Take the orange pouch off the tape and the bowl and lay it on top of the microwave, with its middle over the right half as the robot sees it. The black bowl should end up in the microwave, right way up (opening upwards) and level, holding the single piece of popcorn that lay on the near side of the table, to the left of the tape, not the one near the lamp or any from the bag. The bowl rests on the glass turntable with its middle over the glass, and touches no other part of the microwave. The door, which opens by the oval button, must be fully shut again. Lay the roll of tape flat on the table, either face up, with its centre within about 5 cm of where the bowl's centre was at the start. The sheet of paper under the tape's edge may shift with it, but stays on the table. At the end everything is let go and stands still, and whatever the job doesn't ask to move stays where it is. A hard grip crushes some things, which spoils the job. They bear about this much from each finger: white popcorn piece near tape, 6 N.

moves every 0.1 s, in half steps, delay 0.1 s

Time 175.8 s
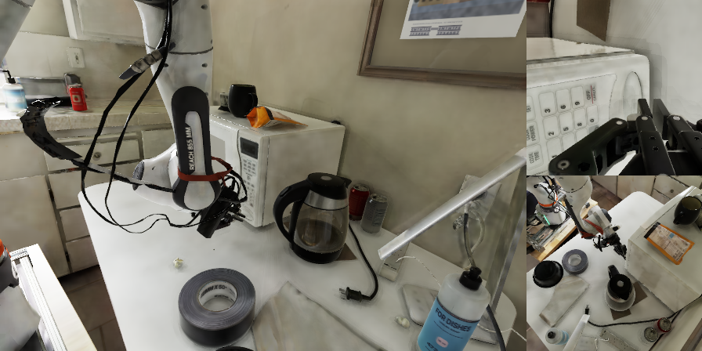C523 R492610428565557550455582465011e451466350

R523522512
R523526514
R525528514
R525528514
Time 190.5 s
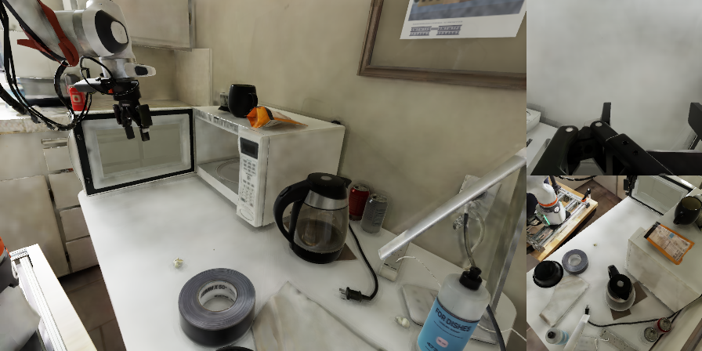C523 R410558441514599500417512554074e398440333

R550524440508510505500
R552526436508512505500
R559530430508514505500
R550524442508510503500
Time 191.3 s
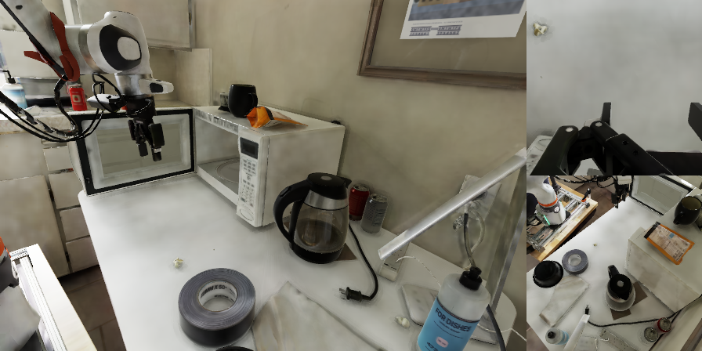C523 R426566424510599499425508566074e395439326

R552524442508512503500
R552526440508512503500
R562530432508514505500
R550524444508512503500
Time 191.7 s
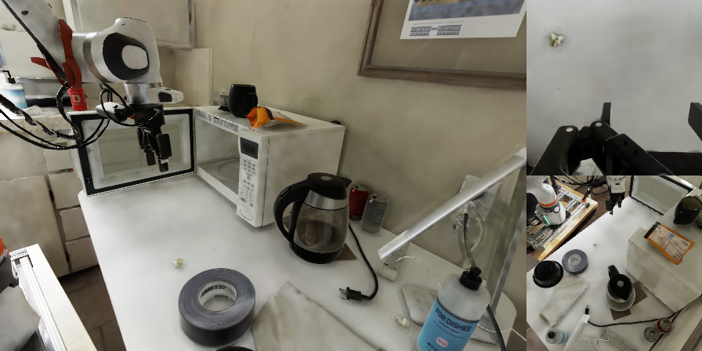C523 R433570416508600498430507571074e395439324

R552524442508512503500
R554526440508514503500
R562530432508514503500
R550524444508512501500
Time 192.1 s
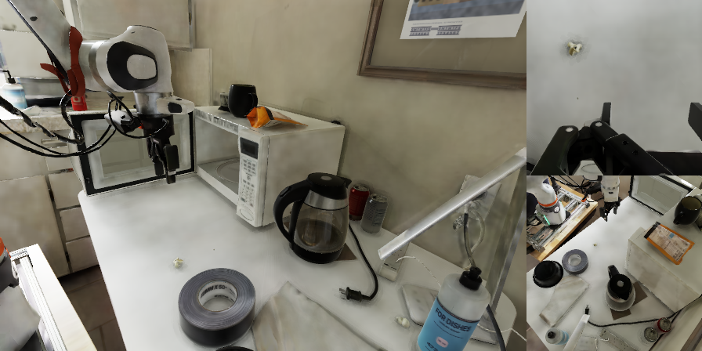C523 R441574407506600497434506575074e396439323

R552526442508512501500
R552528440508512501500
R560532434508514503500
R550526446508512501500
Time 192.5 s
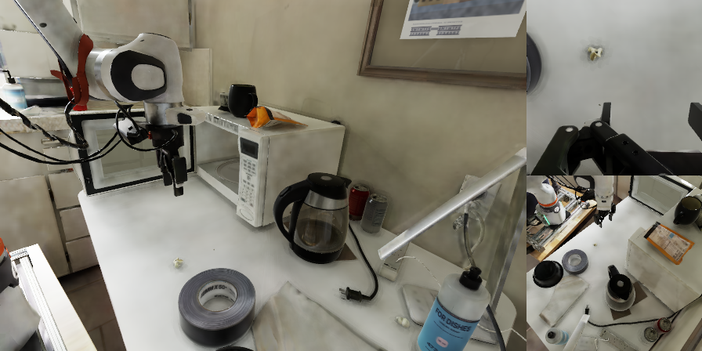C523 R448578400505600497439505579074e397439323

R552528444506512504500
R554532444506514504500
R562538438506516504500
R551536450506512502500
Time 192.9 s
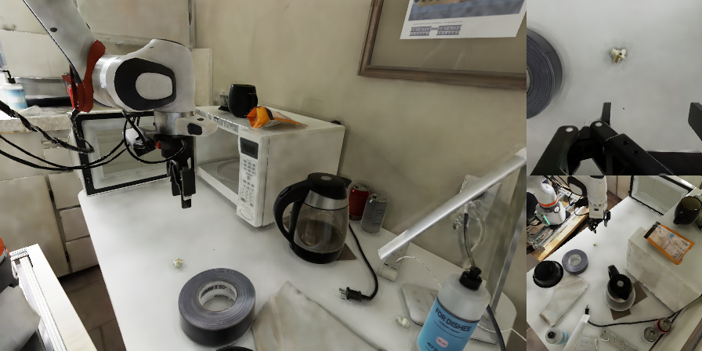C523 R456581391502600497445504584074e399439323

R550540446506510502500
R552542444506510502500
R560546434506512502500
R548538447506508500500
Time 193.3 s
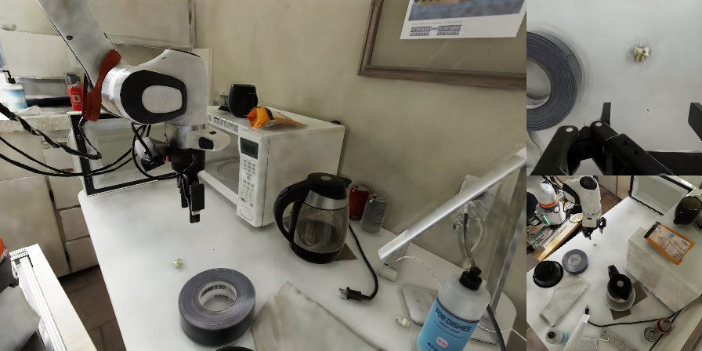C523 R463585383500600498451502587074e404439324

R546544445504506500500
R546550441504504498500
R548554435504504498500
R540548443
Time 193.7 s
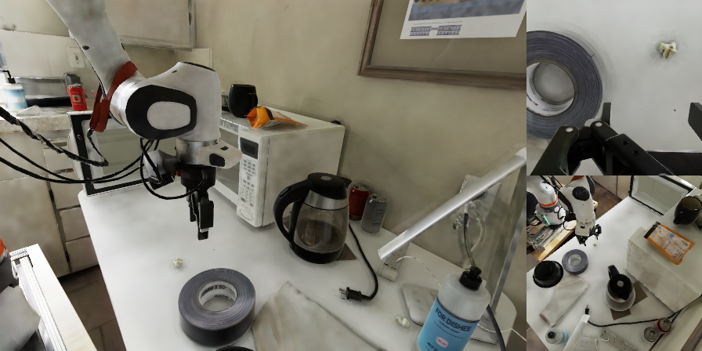C523 R470590375499600498455501589074e409440326

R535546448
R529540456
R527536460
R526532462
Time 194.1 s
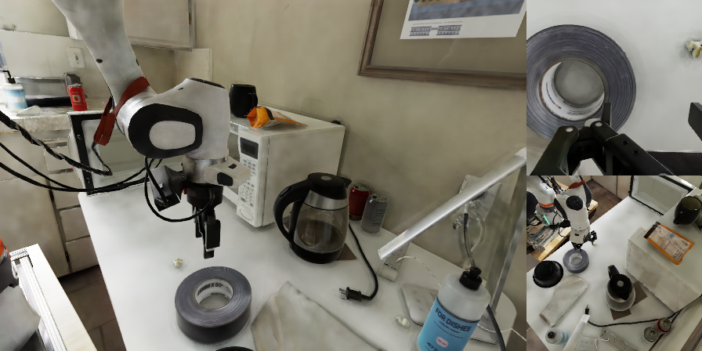C523 R474596369498600498456500590074e415441329

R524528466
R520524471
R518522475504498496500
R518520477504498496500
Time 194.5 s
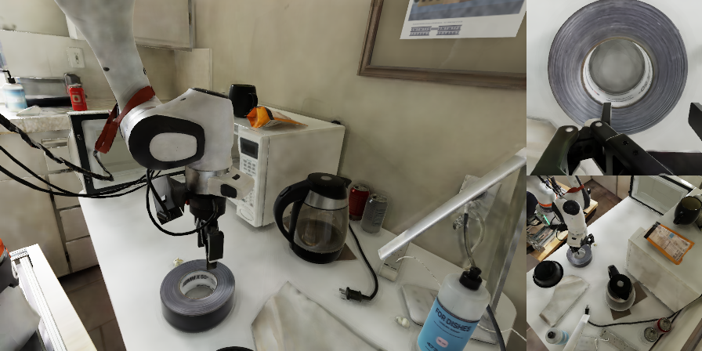C523 R476599365498600498456500590074e419442330

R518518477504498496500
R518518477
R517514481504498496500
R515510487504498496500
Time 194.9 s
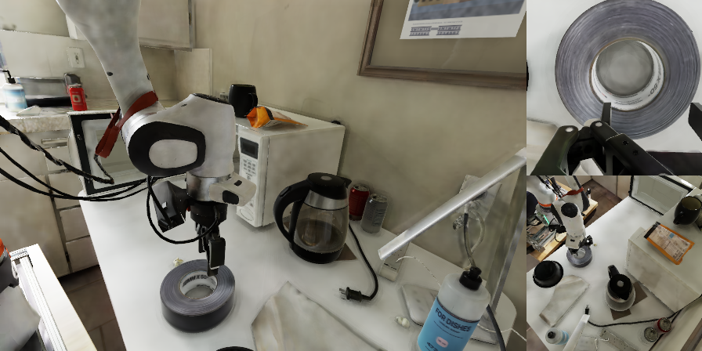C523 R477601363498600498456500590074e421443330

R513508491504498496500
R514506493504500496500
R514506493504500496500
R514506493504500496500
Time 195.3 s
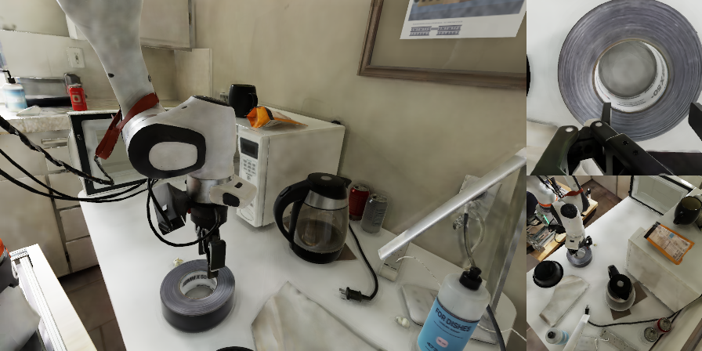C523 R477602362497600498456500590074e422443331

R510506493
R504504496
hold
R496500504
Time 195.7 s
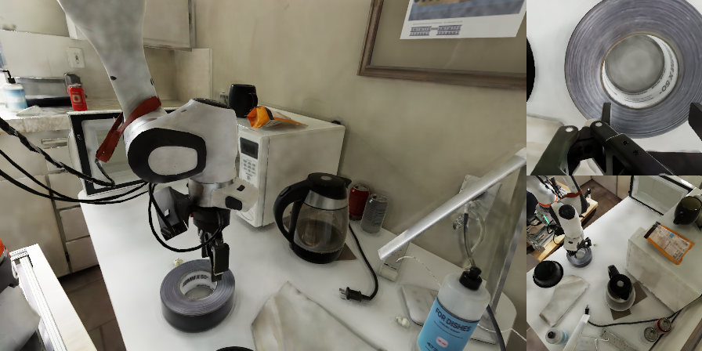C523 R479602360499600499455500589074e423443331

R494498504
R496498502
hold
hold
